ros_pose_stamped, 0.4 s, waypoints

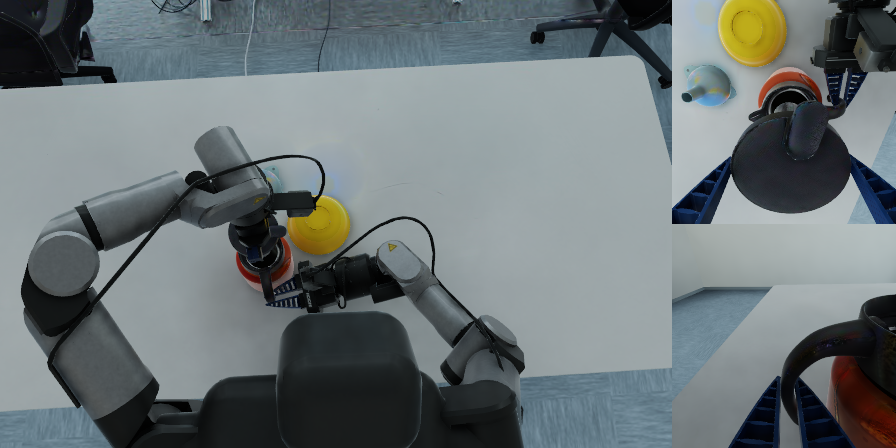R 277 111 97, -19 96 -21, 98 19 -1, 12. L 376 124 282, 1 -1 -100, -98 -18 -1, 97. Camera 36 -15 1363, 31 -1 -95, -4 -100 0
right_pose: {position: {x: 0.2769, y: 0.1108, z: 0.0970}, orientation: {x: -0.497, y: -0.598, z: -0.398, w: 0.487}}
right_gripper: {position: 0.0117}
left_pose: {position: {x: 0.3761, y: 0.1236, z: 0.2816}, orientation: {x: 0.767, y: -0.641, z: 0.008, w: 0.002}}
left_gripper: {position: 0.0966}

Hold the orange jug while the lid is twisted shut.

right_pose: {position: {x: 0.2770, y: 0.1108, z: 0.0969}, orientation: {x: -0.497, y: -0.597, z: -0.399, w: 0.487}}
right_gripper: {position: 0.0000}
left_pose: {position: {x: 0.3738, y: 0.1245, z: 0.2281}, orientation: {x: 0.767, y: -0.642, z: 0.005, w: 0.002}}
left_gripper: {position: 0.0704}
